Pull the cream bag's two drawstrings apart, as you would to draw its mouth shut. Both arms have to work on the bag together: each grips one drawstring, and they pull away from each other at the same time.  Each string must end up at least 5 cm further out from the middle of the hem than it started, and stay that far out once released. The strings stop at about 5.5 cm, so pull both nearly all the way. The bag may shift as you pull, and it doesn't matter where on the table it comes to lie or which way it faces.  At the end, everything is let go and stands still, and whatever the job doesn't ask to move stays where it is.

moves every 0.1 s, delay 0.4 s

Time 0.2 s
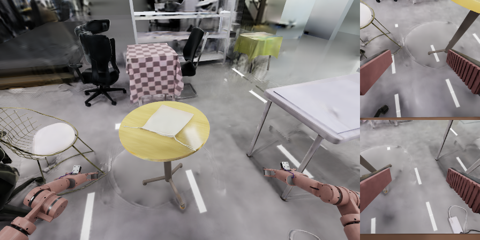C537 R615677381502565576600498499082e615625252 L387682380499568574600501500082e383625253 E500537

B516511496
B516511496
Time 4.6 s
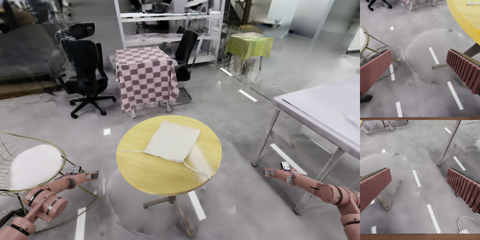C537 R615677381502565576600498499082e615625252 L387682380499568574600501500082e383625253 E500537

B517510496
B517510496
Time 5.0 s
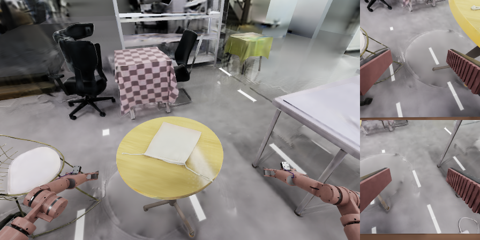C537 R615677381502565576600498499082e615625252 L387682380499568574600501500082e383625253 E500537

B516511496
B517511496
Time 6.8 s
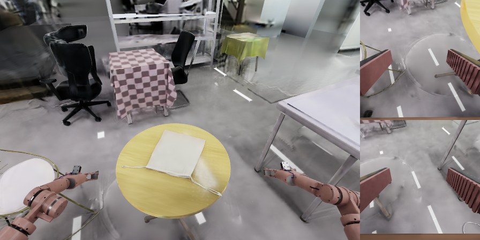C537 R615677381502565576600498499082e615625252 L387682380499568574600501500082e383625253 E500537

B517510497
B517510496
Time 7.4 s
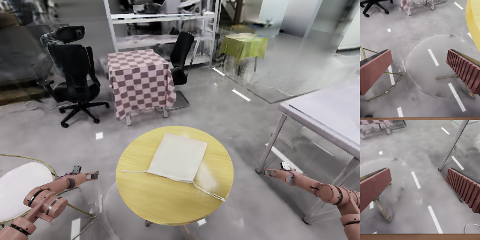C537 R615677381502565576600498499082e615625252 L387682380499568574600501500082e383625253 E500537

B517511496
B517510496
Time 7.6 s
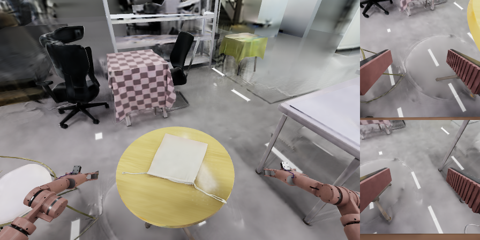C537 R615677381502565576600498499082e615625252 L387682380499568574600501500082e383625253 E500537

B517510496
B517510496
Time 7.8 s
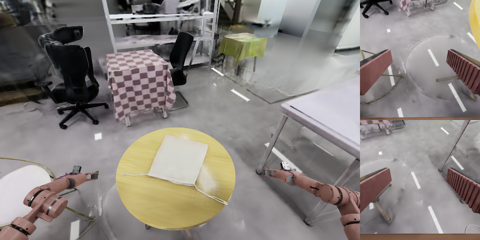C537 R615677381502565576600498499082e615625252 L387682380499568574600501500082e383625253 E500537

B516510496
B516511496
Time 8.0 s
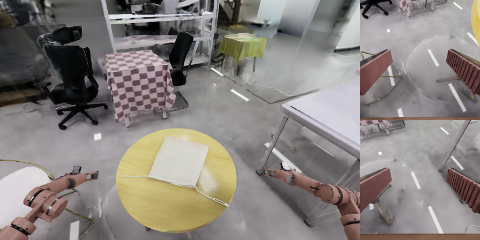C537 R615677381502565576600498499082e615625252 L387682380499568574600501500082e383625253 E500537

B516511496
B517511496
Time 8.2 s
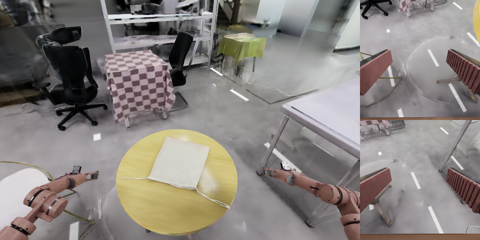C537 R615677381502565576600498499082e615625252 L387682380499568574600501500082e383625253 E500537

B517511497
B517510497
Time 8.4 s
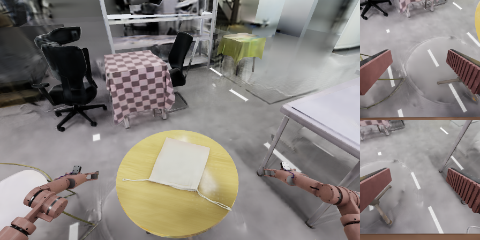C537 R615677381502565576600498499082e615625252 L387682380499568574600501500082e383625253 E500537

B517510496
B516510496
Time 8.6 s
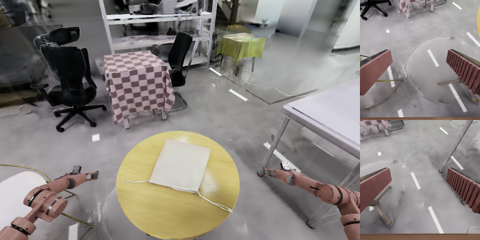C537 R615677381502565576600498499082e615625252 L387682380499568574600501500082e383625253 E500537

B512508497
B508506498
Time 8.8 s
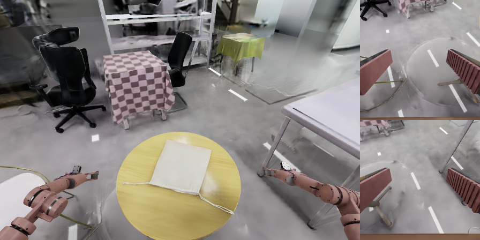C537 R615677381502565576600498499082e615625252 L387682380499568574600501500082e383625253 E500537

B504503499
hold
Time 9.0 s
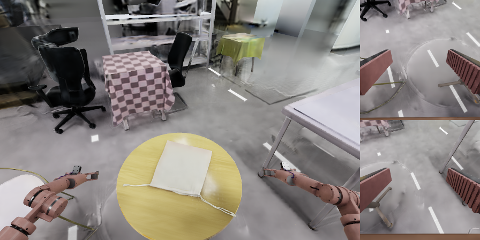C537 R615677381502565576600498499082e615625252 L387682380499568574600501500082e383625253 E500537

hold
hold
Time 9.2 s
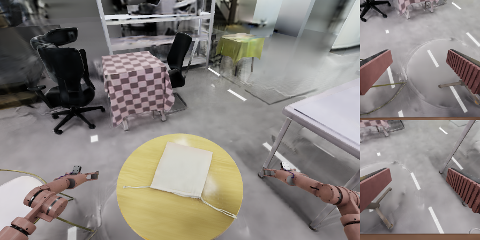C537 R615677381502565576600498499082e615625252 L387682380499568574600501500082e383625253 E500537

R498497499499499500500 L501498500499502500500
R496495498498498500500 L503496499498503500500
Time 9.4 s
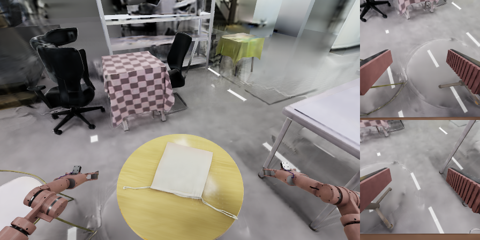C537 R615677381502565576600498499082e615625252 L387682380499568574600501500082e383625253 E500537

R489491494496495500500 L507490498496507500500
R483487490494493500500 L511486497495511500500
R485489492496494499500 L509488498496509501500
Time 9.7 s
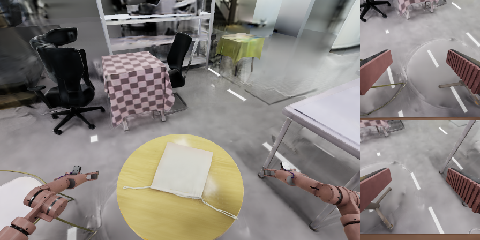C537 R615677380502565576600499499082e615625252 L387682380500568573600501500082e382625253 E500537

R488493495497496499500 L507492498497507501500
R490495495497496500500 L509493499497507501500
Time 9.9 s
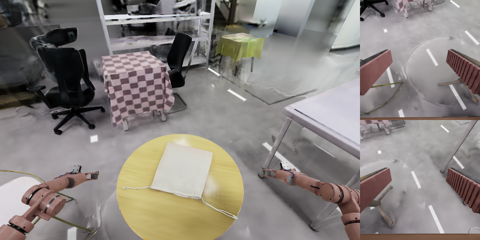C537 R613677379500567574600499502082e616625252 L388681379502570572600500497082e379624254 E500537

R489495495497496500500 L508494498496506501500
R489495494496496499500 L508493498497506501500
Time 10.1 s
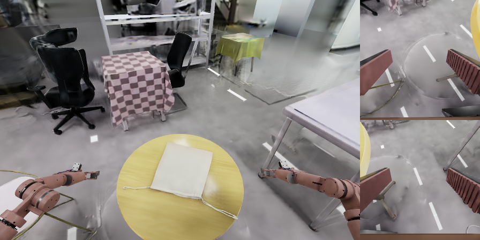C537 R610674377496571571600499507082e617625253 L390678378508573568599500489082e373623256 E500537

R493496497498497500500 L505495499499504501500
R493497497499497500500 L505497499498504500500
